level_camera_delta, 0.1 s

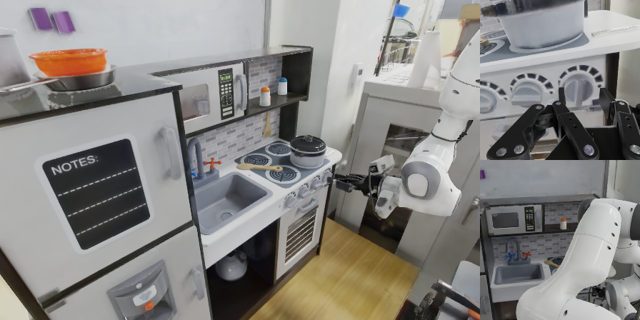R 323 512 764, -68 21 70, 74 18 65, 47. Camera 458, -1 49 87, 100 3 0

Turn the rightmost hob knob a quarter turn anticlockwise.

R501500500499499500499
